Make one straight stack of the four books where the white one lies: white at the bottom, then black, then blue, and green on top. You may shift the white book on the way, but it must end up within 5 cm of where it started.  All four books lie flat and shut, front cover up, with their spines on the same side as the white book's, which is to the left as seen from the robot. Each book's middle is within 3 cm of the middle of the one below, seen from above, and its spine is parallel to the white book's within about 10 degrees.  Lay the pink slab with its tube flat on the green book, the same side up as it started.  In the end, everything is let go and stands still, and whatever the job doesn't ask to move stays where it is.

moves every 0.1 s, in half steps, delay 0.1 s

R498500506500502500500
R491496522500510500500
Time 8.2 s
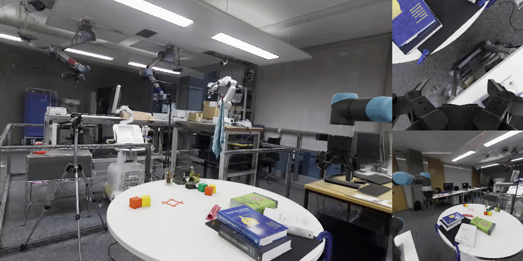C504 R628550449500600499600500500085

R480494547500522500500
R467492579500534500500
R452494610500548500500
R438500641500560500500
R424508665500570500500
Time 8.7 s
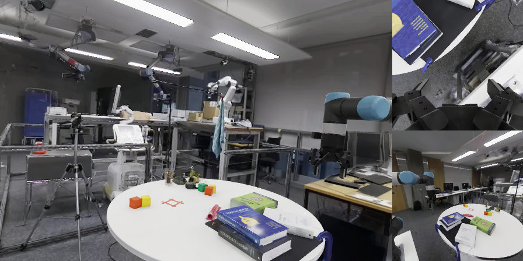C504 R624549460500600499599500484085

R413522684500578500500
R404536694500584500500
R398552698500586500500
R396568696500586500500
R399580686500582500500
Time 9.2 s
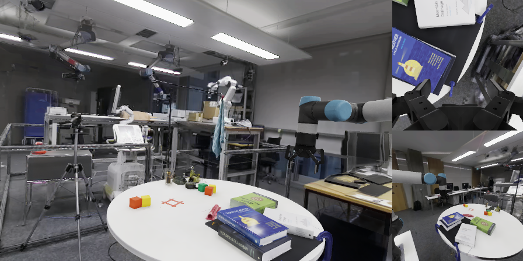C504 R611553488500600499584500445085

R405586668500576500500
R414586646500568500500
R429578617500556500500
R445562586500542500500
R464542555500526500500
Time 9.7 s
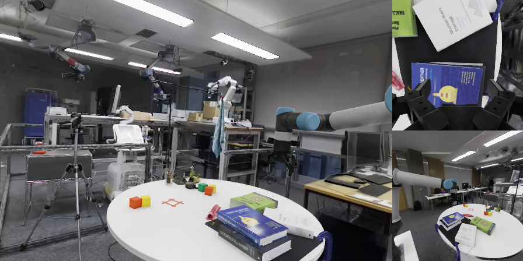C504 R598564511500600500559500419085

R479526531500516500500
R489516514500508500500
R494510506
R496506502
R498506500
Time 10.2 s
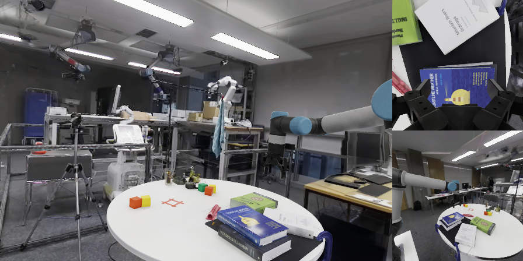C504 R596567515500600500553500415085

R498504500
hold
hold
hold
hold
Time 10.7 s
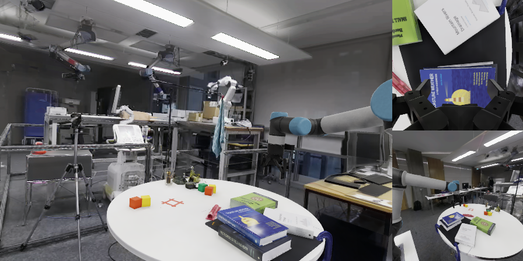C504 R595567515500600500553500415085

hold
R498524504
R494588510500498500500
R491668514500496500500
R490736508
R492706504
R498712492498496498500
R501674486
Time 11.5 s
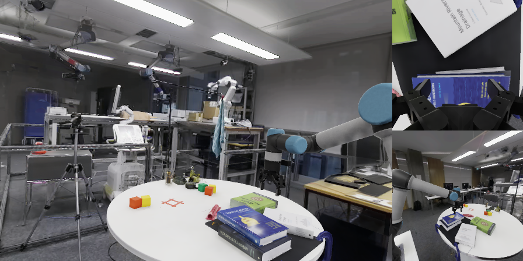C504 R594593517500600500555500416085

R503626486
R504582488
R504546490
R502524494
R502512496
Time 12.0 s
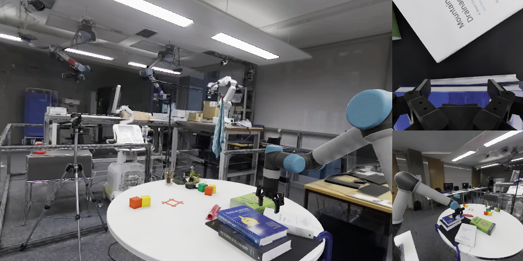C504 R594609515500600500555499417085

hold
hold
R500492500
R500492502
R500492502
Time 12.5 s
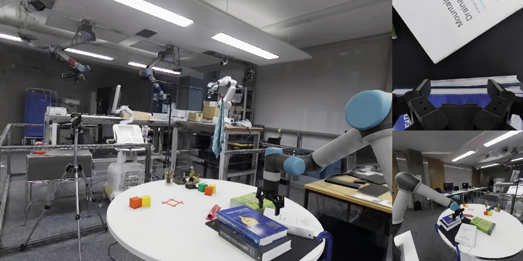C504 R594610515501600499556499417085

R498492502
R498492502
R498492502
R498494502
hold
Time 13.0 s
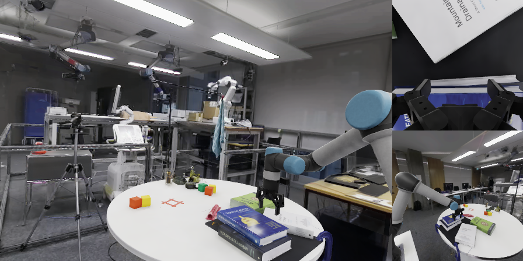C504 R594609515501600499556499417085

hold
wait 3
R500514500
R500526500
R500538500
R500548498
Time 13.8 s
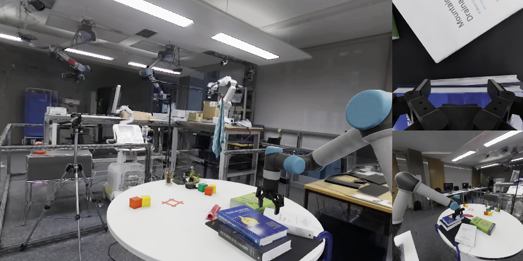C504 R594609516500600500556500417085

R500554496
R500558496
R500560494
R502552494
R496542490
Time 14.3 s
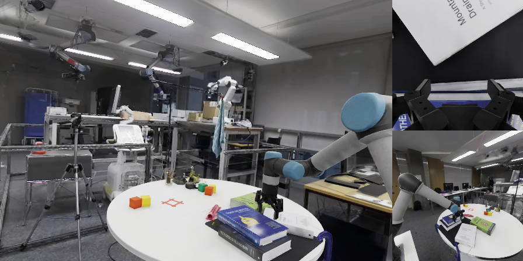C504 R594616516500600500556500417085

R491532486
R481522481
R473516475
R467514471
R465512469
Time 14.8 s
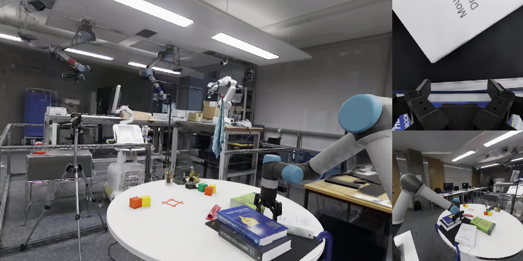C504 R591619514500600500556500417085

R463512469498498500500
R461510468
R459510468
R461510470
R461510470
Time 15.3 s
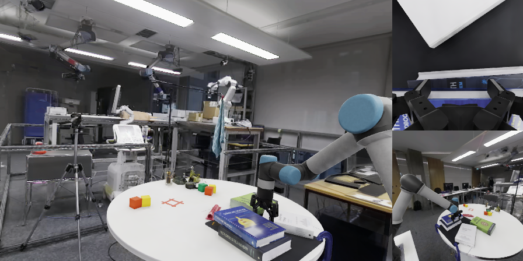C504 R586619510500600500556500417085

R459510470
R459510468
R459510468
R457510466
R457510466
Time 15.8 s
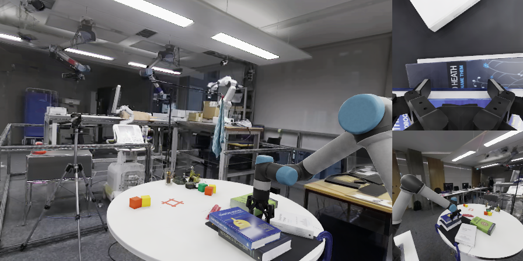C504 R580619506500600500556500417085

R457510466
R459510468
R467510471
R473510477
R483510483
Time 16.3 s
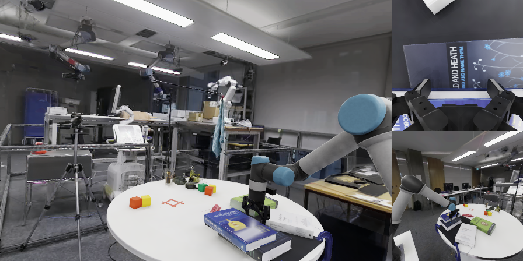C504 R574619502500600500556500417085

R490510488
R494510492
R496510494
R502498498
R506486500
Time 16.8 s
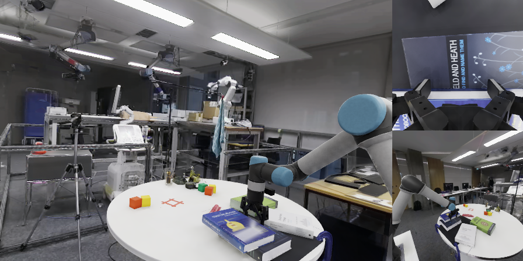C504 R573619501500600500556500417085

R512476504
R514466507
R516460509
R514454509
R510450508
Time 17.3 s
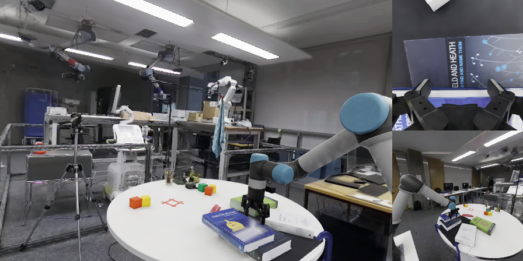C504 R574616501500600499556499417085

R508448506
R506448506
R504446504
R504452504
R504464504
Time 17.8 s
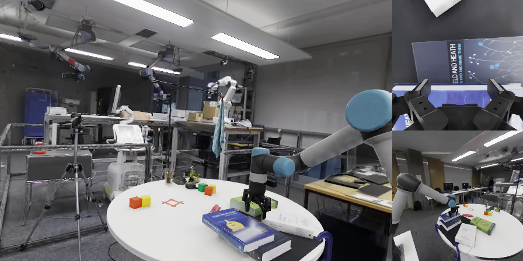C504 R574608502500600499556499417085

R504476504
R504484504
R504490504
R504494504
R502498504
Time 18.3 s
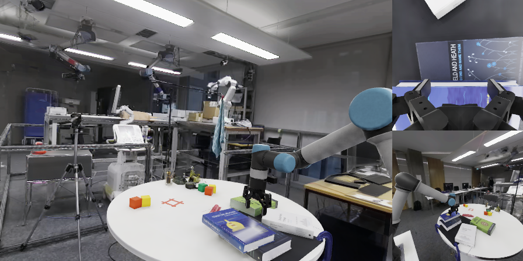C504 R575605502500600499556499417085

hold
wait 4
R496502498500496498500
R486500497500490492500
R470498493497478484500
R449496488495466474500
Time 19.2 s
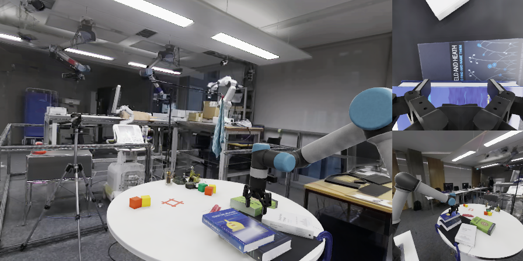C504 R574604502501600500558499419085

R429492481493452464500
R409486470492438456500
R392478458490424446500
R378468445488414440500
R367458431487404432500
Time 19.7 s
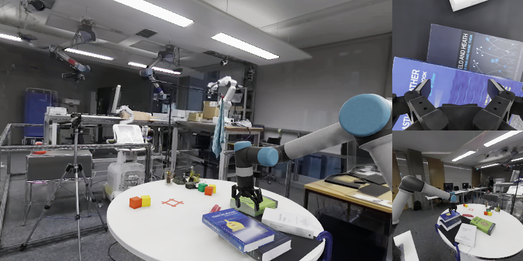C504 R562602499522597500577482439085

R361448417485398429500
R358438406485392427500
R358432394485392425500
R359426385485392425500
R365424379487396426500
